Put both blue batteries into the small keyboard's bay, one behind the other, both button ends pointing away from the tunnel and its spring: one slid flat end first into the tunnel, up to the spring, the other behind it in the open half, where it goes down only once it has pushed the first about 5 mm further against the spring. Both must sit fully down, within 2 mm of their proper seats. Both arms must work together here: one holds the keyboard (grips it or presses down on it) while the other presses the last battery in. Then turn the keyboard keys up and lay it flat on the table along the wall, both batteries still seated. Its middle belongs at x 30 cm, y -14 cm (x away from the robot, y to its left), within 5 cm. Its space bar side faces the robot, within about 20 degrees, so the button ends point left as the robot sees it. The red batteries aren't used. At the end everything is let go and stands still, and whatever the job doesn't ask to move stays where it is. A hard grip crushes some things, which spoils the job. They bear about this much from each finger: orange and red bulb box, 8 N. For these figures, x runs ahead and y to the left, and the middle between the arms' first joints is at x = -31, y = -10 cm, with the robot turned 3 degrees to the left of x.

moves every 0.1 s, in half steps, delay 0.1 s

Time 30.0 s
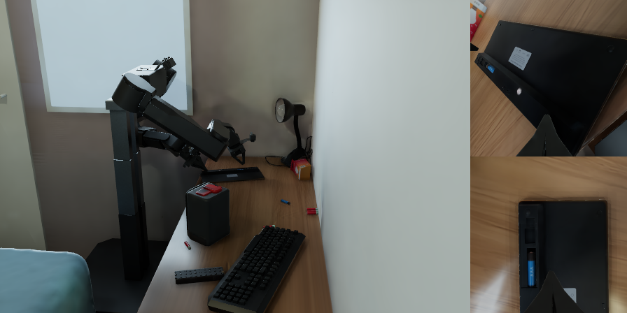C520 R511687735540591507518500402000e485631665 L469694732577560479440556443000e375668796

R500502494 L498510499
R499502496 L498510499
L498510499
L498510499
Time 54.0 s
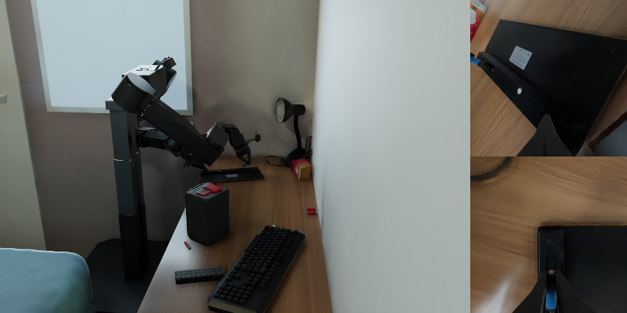C520 R518689742543590507516500401009e480639671 L469694732577560478440556443000e375668796

R507492498 L497510501
R507492498 L498510499
R507494498 L498510499
R504496499 L498510499
R504496499 L498510499
R503498499 L498510499
L498510499
L498510499
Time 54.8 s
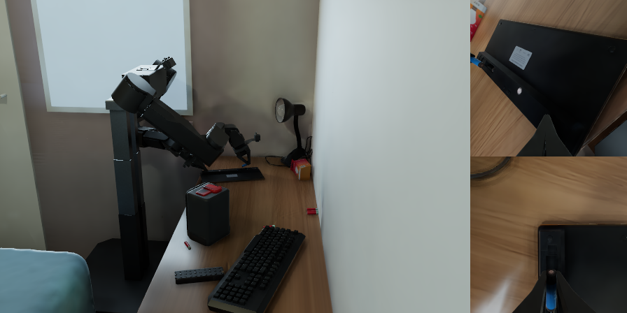C520 R518689742544590508516500401009e480640671 L469694732577560478440556443000e375668796

L498510499
R501500496500500494492 L497510501
R500500494502500490492 L497510501
R494510494 L498510499
R487520495 L498510499
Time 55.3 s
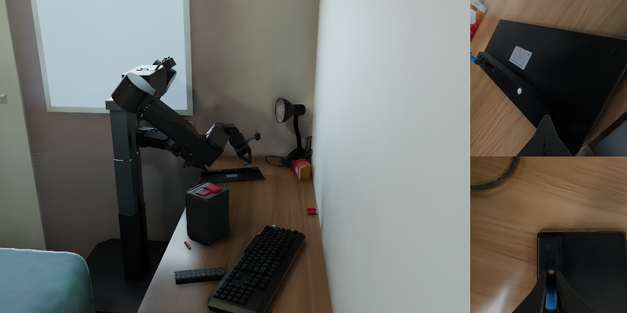C520 R519688742548587508516500401009e480640670 L469694732577560478440556443000e375668796

R488524498 L498510499
R490522498 L498510499
R491524497 L498510499
R492524497499500504492 L497510501
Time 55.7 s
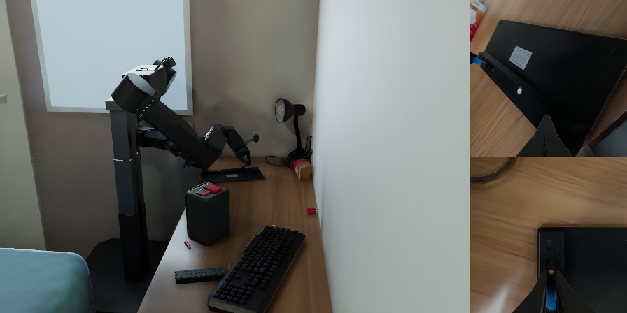C520 R518690742548587509517501401009e478642670 L469694732577560478440556443000e375668796

R491520497496502511492 L497510501
R486516497496502518492 L498510499
R488512498497500514492e499502504 L498510499
R491506497498500512492e499500502 L498510499
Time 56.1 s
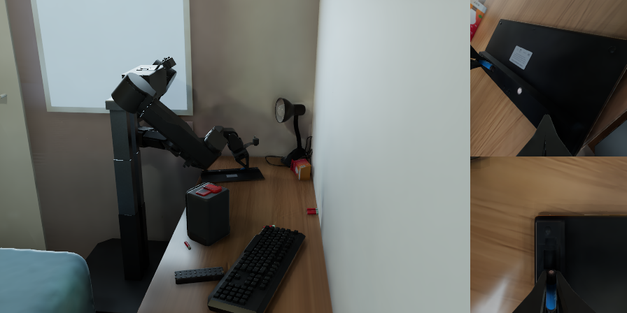C520 R515694741541591507517500401009e478643670 L469694732577560478440556443000e375668796

R493504495500502506492 L498510499
R492504493 L498510499
R491504497 L498510499
R491504501 L498510499
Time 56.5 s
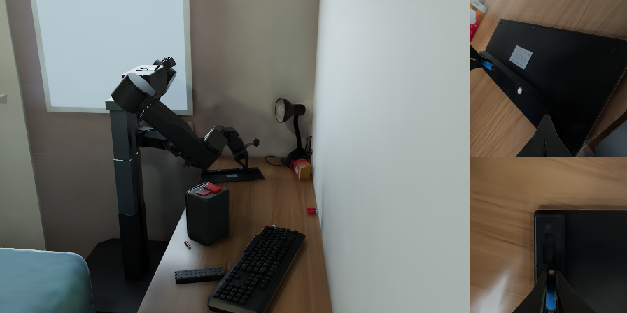C520 R514694741538592507516500401009e478643670 L469694732577560478440556443000e375668796

R493504502 L497510501
R496502501 L497510501
R496502501 L498510499
R494504500 L496510499
R496502501 L498510499
L497510501
L497510501
L498510499
L498510499
L498510499
L497510501
R500502500499500496492 L497510501
R500504500501500492492 L498510499
R498506499501500492492 L498510499
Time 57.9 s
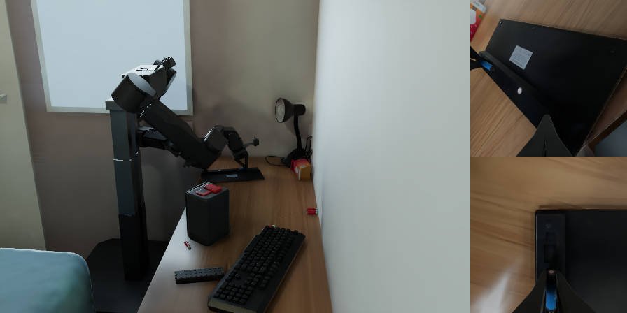C520 R514694741539592507516501401009e478643670 L469694732577560478440556443000e375668796

R496510499501500492492 L497510501
R498506499 L497510501
R496506501 L498510499
L496510499
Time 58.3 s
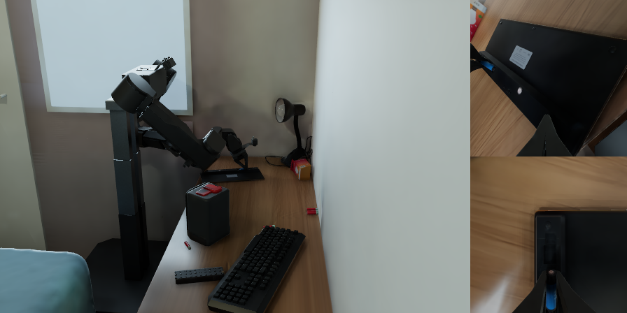C520 R514694741543590508516500401009e477645669 L469694732577560478440556443000e375668796

L498510499
L498510499
R498504499 L498510499
R498504499 L497510501
R498504499 L497510501
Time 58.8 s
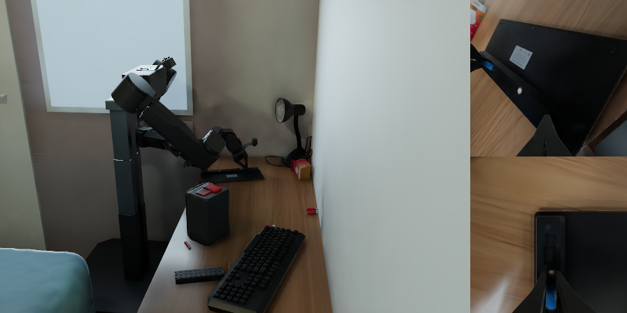C520 R515694741544589508516500401009e476645669 L469694732577560478440556443000e375668796

L498510499
L498510499
L498510499
L497510501
L497510501
L498510499
R500500500500500500514 L498510499
R500500500500500500509 L498510499
R500500500500500500506 L498510499
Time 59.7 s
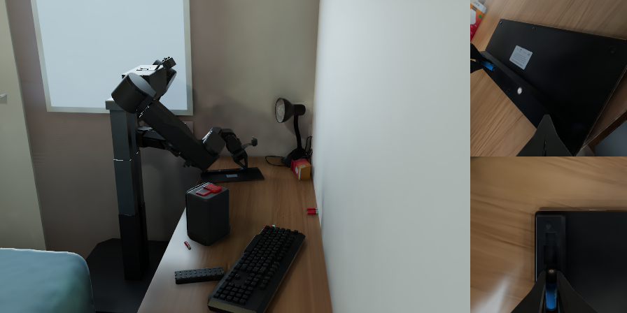C520 R514694741544589508517500401014e476645669 L469694732577560478440556443000e375668796

L498510499
L498510499
L497510501
R501490498 L497510501
R501480498 L498510499
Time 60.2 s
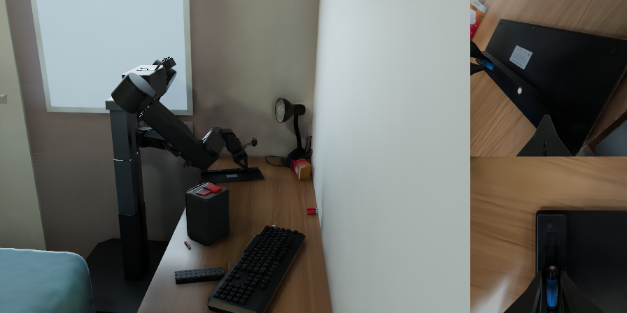C520 R514694741544590508517501401017e476645669 L469694732577560478440556443000e375668796

R515474501499500504500 L498510499
R530468505497500508500 L498510499
R554468511498500512500 L498510499
R564476512498502516500 L498510499
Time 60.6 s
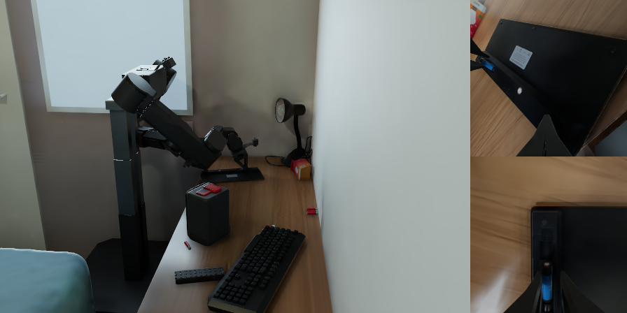C520 R515694740537593506517499402017e478642669 L469694732577560478440556443000e375668796

R551488512500506511500 L498510499
R535496508 L498510499
R511500506 L497510501
R499494508 L497510501
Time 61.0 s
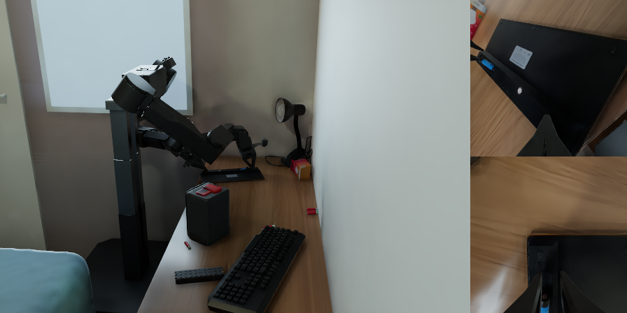C520 R522694740531595504516499401017e481638672 L469694732577560478440556443000e375668796

R492494510 L498510499
R490494511 L498510499
R490492511 L498510499
R493490512 L498510499
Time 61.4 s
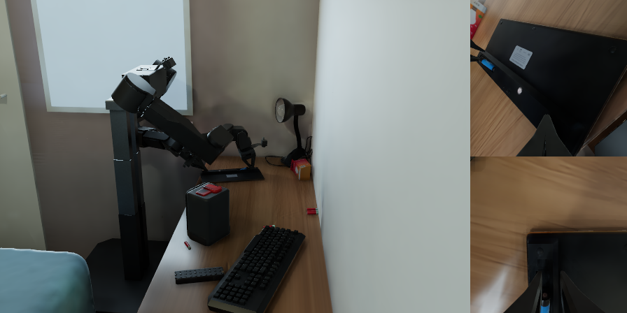C520 R521694740531595504515499401017e481639672 L469694732577560478440556443000e375668796

R496492511 L497510501
R497494509 L497510501
R497494509 L498510499
R498494510e507490505 L498510499
R499494508e507490505 L498510499
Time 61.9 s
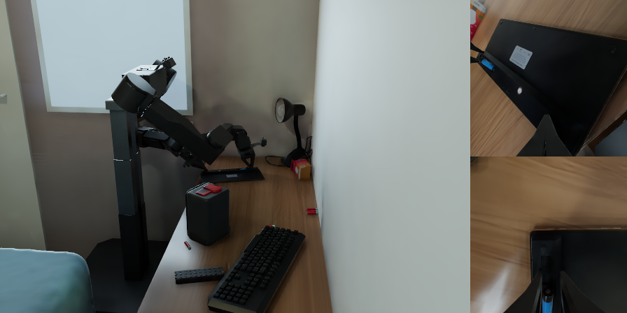C520 R520694740530595505515500401017e480639672 L469694732577560478440556443000e375668796

R502490507 L498510499
R505490504 L498510499
R508490503 L497510501
R506492502 L497510501
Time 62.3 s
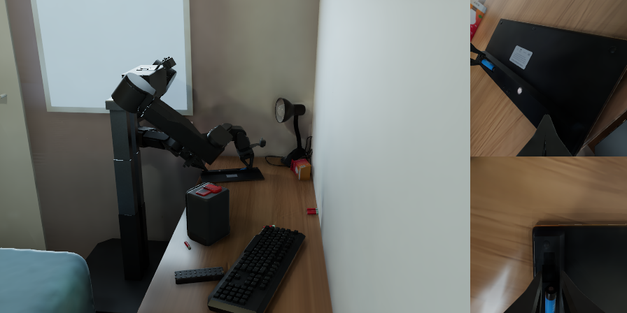C520 R519694741530595505516501401017e481638672 L469694732577560478440556443000e375668796

R502496501 L498510499
L498510499
L498510499
L498510499
L497510501
R500500500499500502490 L497510501
R497500501499500502490 L498510499
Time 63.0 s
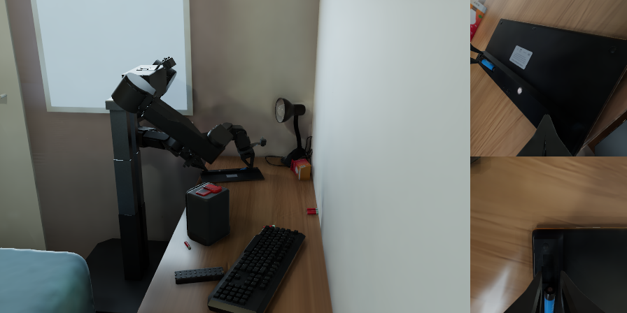C520 R520693741531595505516500401014e481638672 L469694732577560478440556443000e375668796

R496500499 L496510499
R492502499 L498510499
R489500502 L498510499
R486502503 L498510499
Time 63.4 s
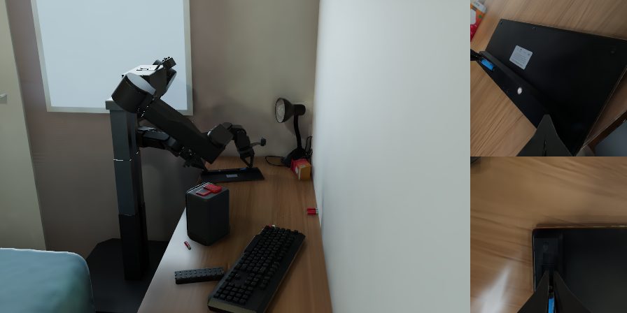C520 R520693741531595505515500401004e481637672 L469694732577560478440556443000e375668796

R487502502 L497510501
R485504501 L497510501
R484504503 L497510501
R485506501 L498510499
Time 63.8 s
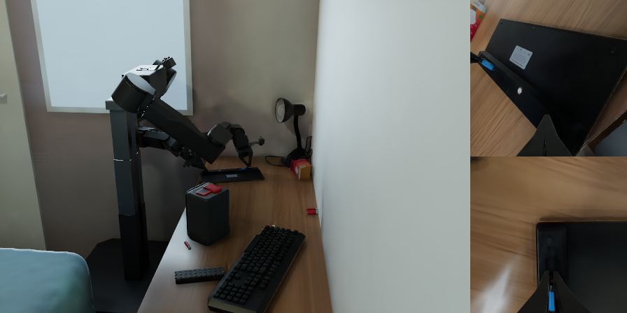C520 R518692742531595505515501401004e481637672 L469694732577560478440556443000e375668796

R489506500 L498510499
R492506499 L498510499
R492506499 L497510501
R492506499 L498510499
R492508499 L498510499
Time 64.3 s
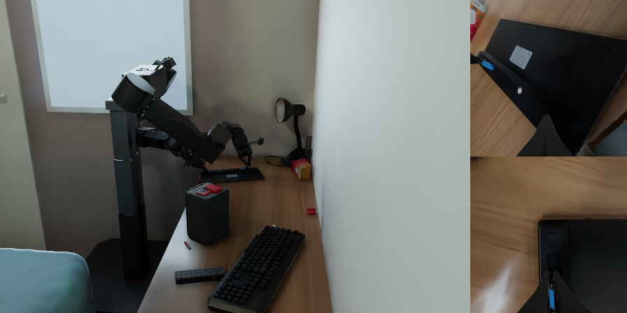C520 R517692742531595506516501401004e481638672 L469694732577560478440556443000e375668796

R494508498 L498510499
R494508498 L497510501
R494506498 L497510501
R494506498 L498510499
R494506498 L498510499
R496506499 L498510499
R498504499 L498510499
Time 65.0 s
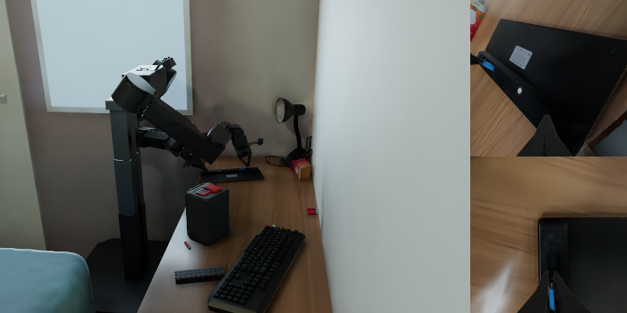C520 R517692742531595505516501401004e481638672 L469694732577560478440556443000e375668796

L498510499
L497510501
L497510501
L496510499
L496510499
R497504497 L498510499
R495504496 L497510501
R495506496 L497510501
R496504494 L497510501
R505494498 L498510499
R510492497 L498510499
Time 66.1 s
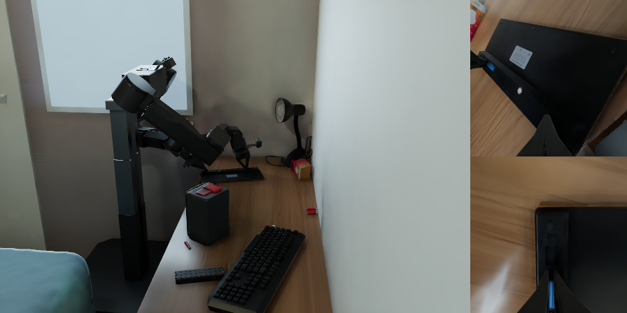C520 R514695741529596505516500401004e480639672 L469694732577560478440556443000e375668796

R511496500 L498510499
R511498500 L497510501
R509498499 L497510501
R509498499 L498510499
R509498499 L496510499
R509498499 L498510499
R510498497 L498510499
R509498499 L498510499
R509498499 L497510501
R509498499 L497510501
R509498499 L498510499
R510498497 L496510499
R509498499 L498510499
R509498499 L498510499
R509498499 L497510501
R508494496501502498495 L497510501
R506492494501502498495 L498510499
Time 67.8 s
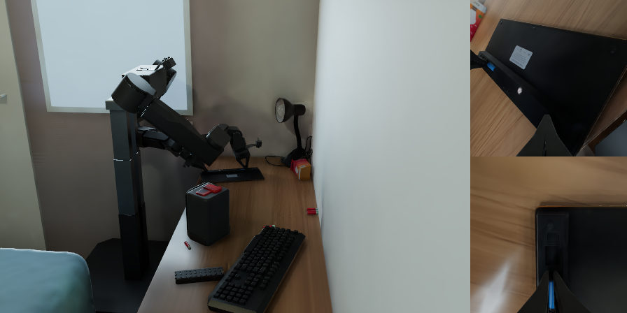C520 R514695741529595505517500401002e480640671 L469694732577560478440556443000e375668796

R507494492 L498510499
R509494493 L498510499
R507500492 L498510499
R507506492 L498510499
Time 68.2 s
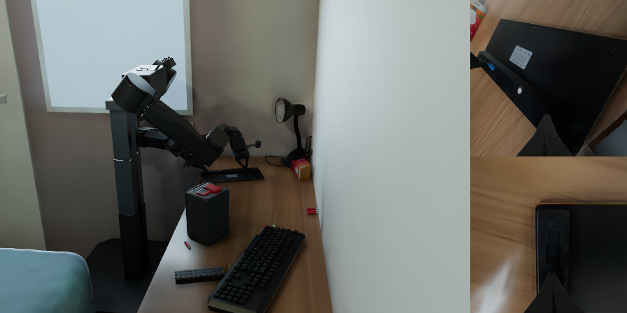C520 R514695741530595506517501401000e480640671 L469694732577560478440556443000e375668796

R507508492 L497510501
R505510491 L498510499
R505510491 L498510499
R505508491 L498510499
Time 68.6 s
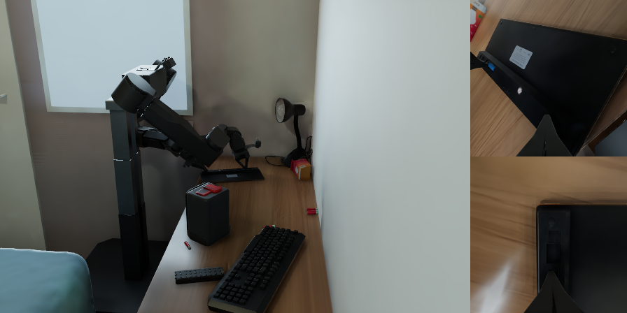C520 R514695741530595506517501401000e479640671 L469694732577560478440556443000e375668796

R505492491 L497510501
R505478493 L498510499
R500464483 L498496499
R501452475 L498484499
R512448466501498492500 L497470501
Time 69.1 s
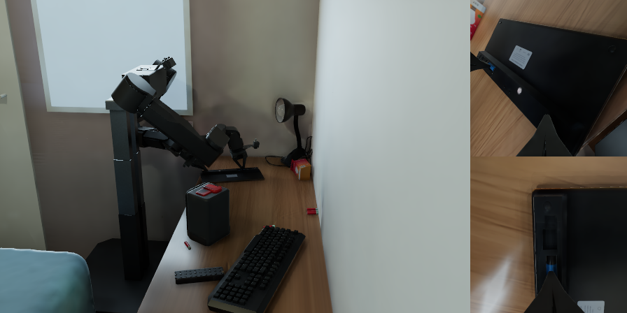C520 R510695739526596505515501401000e480640669 L469694732576561479439556444000e375669796

R522446463502498490500 L501456498
R523458477502500490500 L505458498494498494500
R523468495502498490500 L510462495490500492500
R519472507503498492500 L506470496493500495500
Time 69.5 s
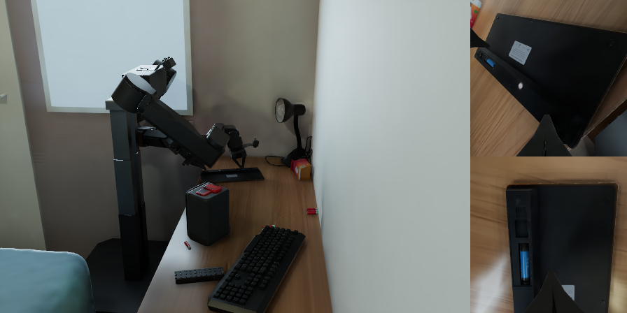C520 R509691732527596504515500401000e481637663 L468693733575564481438556445000e375669796

R519472507503498492500 L508470496494498494500
R521472507501500492500 L510468497494498494500
R521474506501500492500 L507470498494500494500
R518478504500498494500 L507476498496500494500
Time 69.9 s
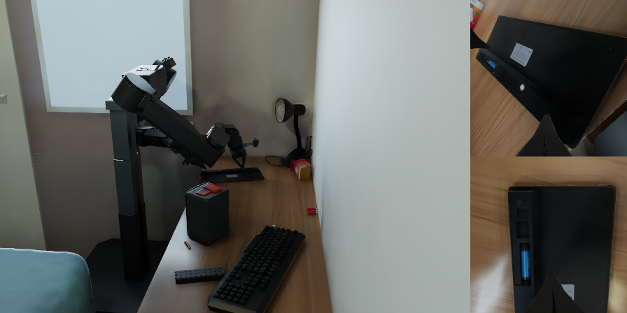C520 R510690732528596504515500401000e481637663 L468691733575563480438556444000e375669796

R508488501 L503488499
R506492502 L503494499
R503494503 L501496498
hold
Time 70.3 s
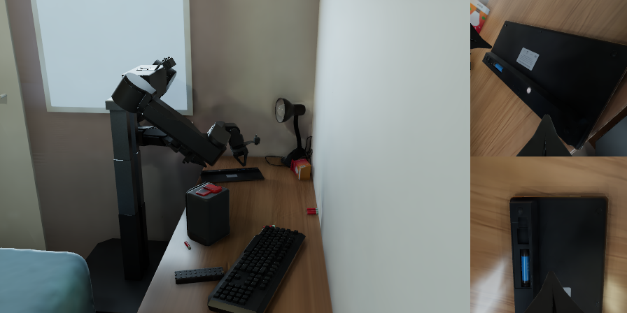C520 R512688732530595504516500401000e481636661 L468689732576561479439556444000e375668796

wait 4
R491492488516500504540 L501484503485494499540
R485484477531500507540 L504468506469488497540
R471488451547502512535 L505458517457482502540
R458502438553502519515 L509456522451476506521
R453496441559502519500 L521456525450474508508
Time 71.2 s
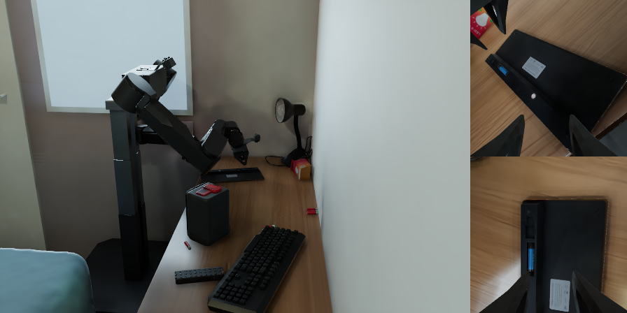C520 R510683729527592528518524405042e474643649 L468683732577556469443538427045e372667796

R461486443560502515500 L524462521447474513500
R463488438560504517500 L537474526451472518500
R465494432560504517500 L544484524453472524500
R470500436551504516500 L563494520460470528500
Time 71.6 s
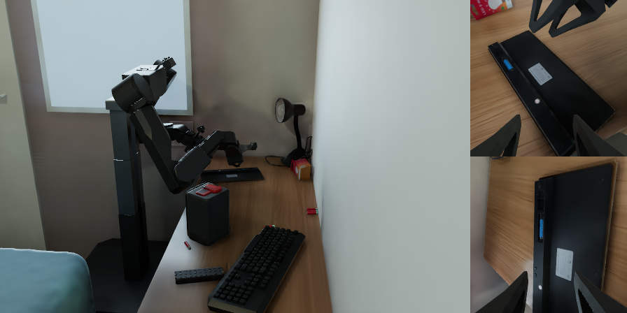C520 R502679720516573567517565426044e451657629 L472677735575554461455497411049e370667791

R475506440541506515500 L569506521466470535500
R485506459528506512500 L580522514471468539500
R491516465517506511500 L581544512479466548500
R492514480510502508500 L580556503485466548500e617542442
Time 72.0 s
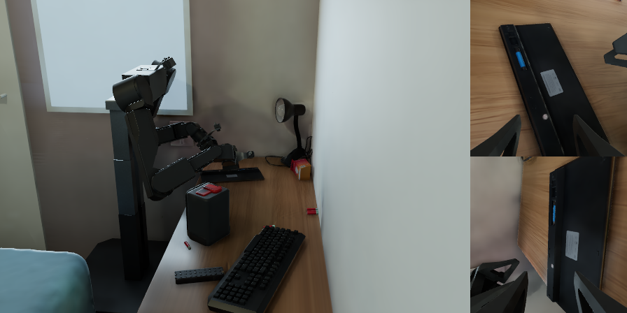C520 R498676712513552584512584446044e434662622 L484679739566566463481468407049e383675780

R495520483501504509500 L578560501493468544500e624532464
R495516490500502506500 L559564496504482536500
R497514490 L545560493507486528500
R497514490500502506500 L522552487507492522500e550504503
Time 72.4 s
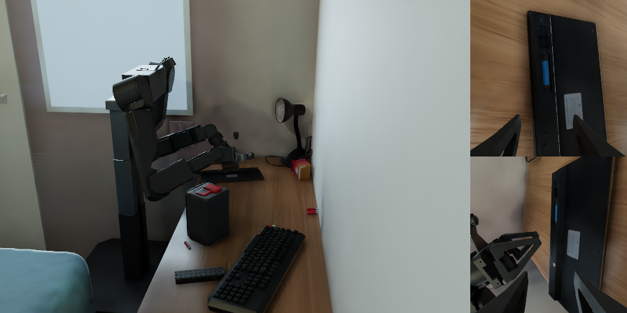C520 R498676711513550586511585449044e432662621 L497689741552581474510463407049e403681772

R495514490 L512542485507496511500e537502522
R496512492 L508528495511504504500
R497508497 L504526508509502503500
R498504499 L506516506506500500500
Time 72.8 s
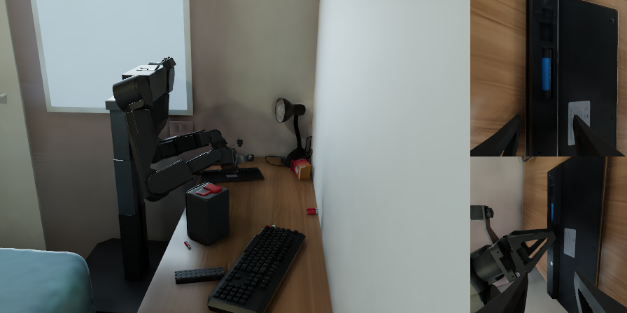C520 R498678710513550586509585448044e431662621 L499695738547585477515467407049e408682773

L504512506506500502500e522498533
L504512508e522498533
L508508507506504500500
L505506504
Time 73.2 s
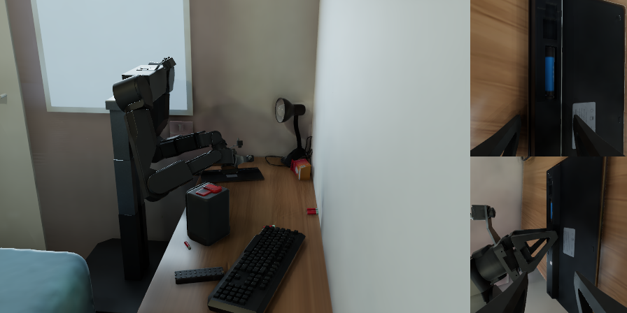C520 R497678710512550586509585449044e431662621 L499697738547586479515469406049e410681776

L506506502
L506506502
L505504504
L501504503
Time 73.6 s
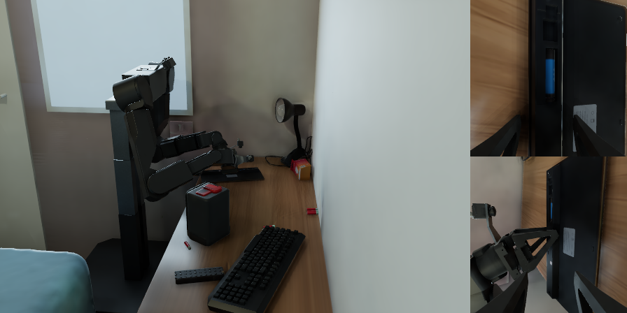C520 R497678710512550586509585449044e431662621 L499697738546586480515470406049e411681776

L501504503
L501504503
L499504502
L499504504
L499504504
L499504504
L499504504
L499504504
L499502502
L499504504500500500460
L499502504500500500460
L497500501500500500464
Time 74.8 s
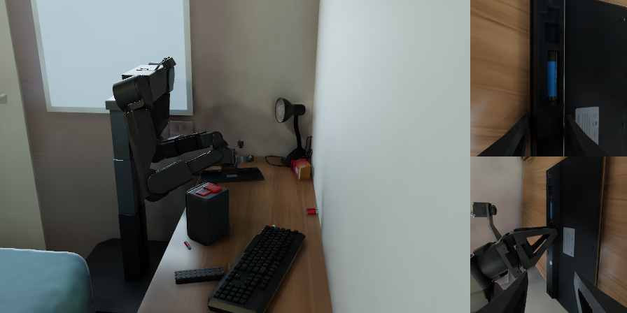C520 R497678710512550586509585449044e431662621 L500697738546586480515470406034e411681777

L498498499500500500468e510498520
L499496502490500498468e504496531
L499494502481502495468
L498492506470498494490
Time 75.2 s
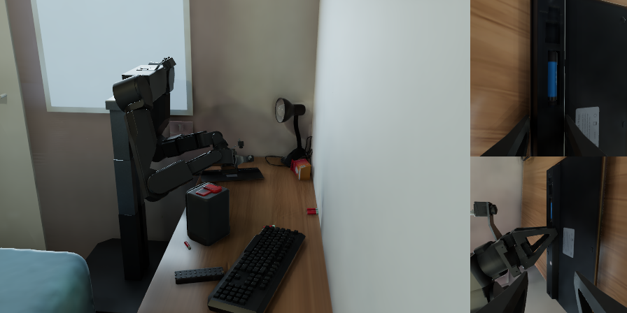C520 R497678710512550586509585449044e431662621 L500697739546586478515468406032e412681780

L500500500500500500490
L500500500500500500490
L508494450467512497490
L503500497
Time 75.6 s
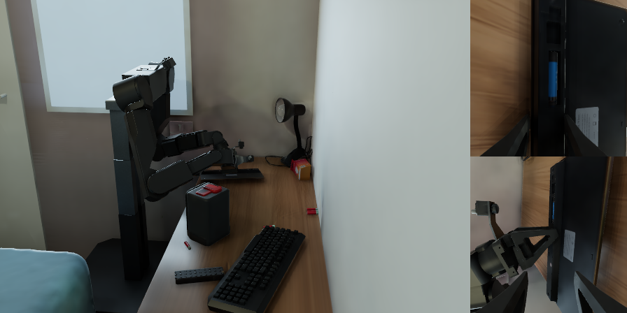C520 R497678710512550586509585449044e431662621 L500697735546582465510456411033e412681782

L504496501
L503496499
L503496499
L503496499
L503496499
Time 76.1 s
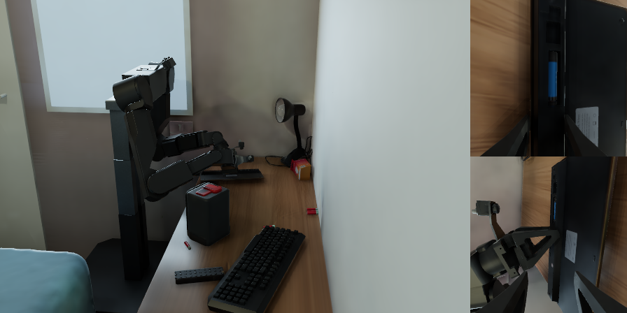C520 R497678710512550586509585449044e431662621 L500697735546582465509456411032e412681782

L501496498
L501496496
L499496496
L499496496
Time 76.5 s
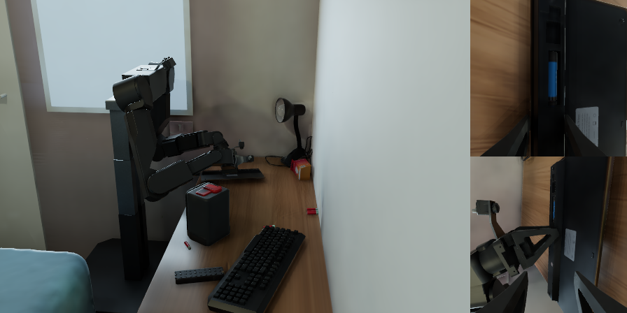C520 R497678710512550586509585449044e431662621 L500697735547581465511456411032e412681782

L499496496
L499498496
R499500497 L499496496
R499500496 L499492497
R498500493500502500500 L501488498496500499490
R498498493 L500486500492500497490
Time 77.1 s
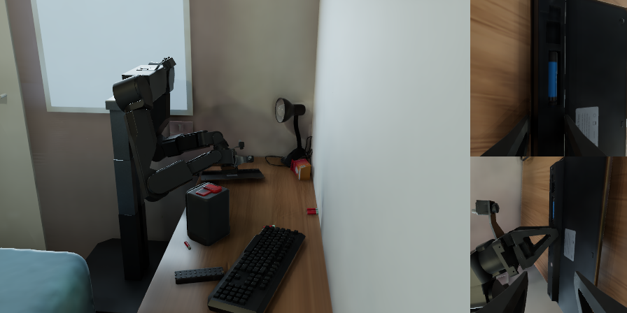C520 R497678710512551585508585448044e431662620 L500697735546581465511456411032e412681782

R496498494500502500500 L500486500484500496490e495496519
R498496495 L499486504481500495490e490496522
R497494497501502498500 L499488515482500496490
R497492497 L501492526481498495490
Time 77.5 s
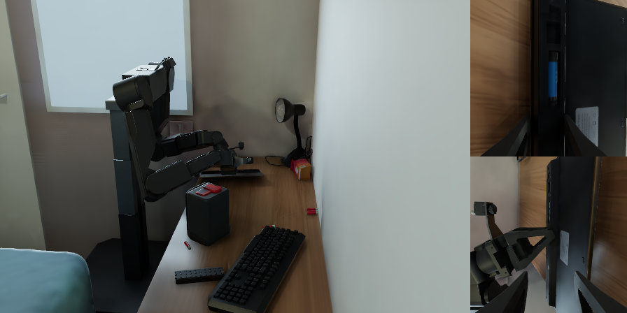C520 R497679708513551585507585448044e430662620 L500695732546576454511444418032e410681782

R495492496502502501500 L503492527481498493490
R497492497 L499496525481500495490
R497492497 L500498523482500496490
R497494497501502498500 L501504526486498497490
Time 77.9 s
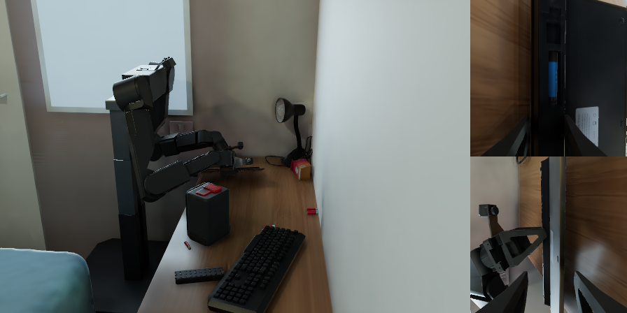C520 R497679707514551585505585448044e429662619 L500693733549564441509429430032e405680783

R497494497 L500506519487500500490
R495494496 L500506519492500499490
R500500513 L501504515
R502508529 L499504515
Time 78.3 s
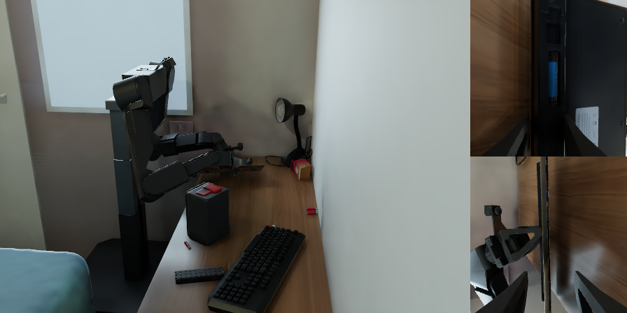C520 R497679706515551585505585448044e428662619 L500693734550558435508422438032e402680783

R505518546 L498502512
R504526559 L498500510
R506522555 L499500508
R508518543 L501498504
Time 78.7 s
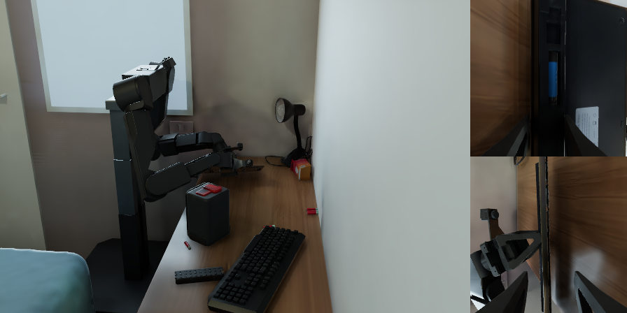C520 R497683712516550585504586448044e429664623 L500694735550558436509423437032e402680784

R506512530
R504506525
R504500518
R503498514
